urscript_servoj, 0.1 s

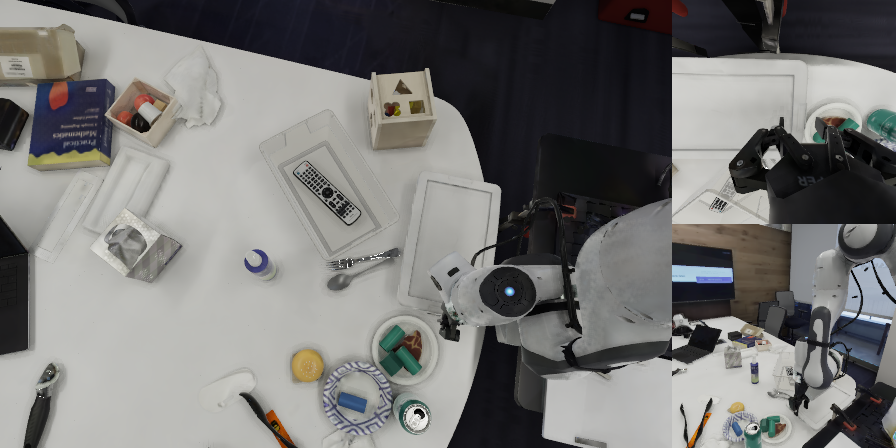R joints 21 32 0 -153 5 185 16, 349 128 91, -1 -1 -100, 1 100 -1, 57. Camera 569 233 992, 5 -26 -96, -98 -20 0
servoj([0.3742, 0.5566, -0.0011, -2.6764, 0.0902, 3.2215, 0.2707])
rq_move(89)

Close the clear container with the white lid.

servoj([0.3551, 0.6340, 0.0208, -2.6498, 0.0916, 3.2935, 0.2760])
